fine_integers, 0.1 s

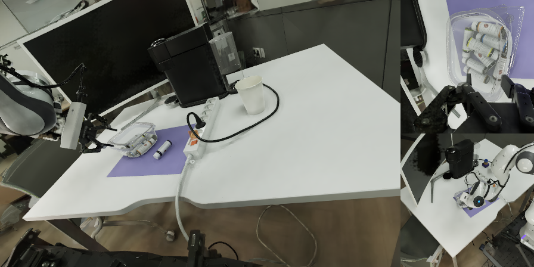R 515 154 100, 59 -20 -78, -74 27 -62, 54. Camera 39 -427 363, 76 39 -52, 21 -90 -38
51495,15445,10033,-15229,21654,-7438,5445

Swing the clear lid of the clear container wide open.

52741,14011,14481,-15729,22065,-6856,5531
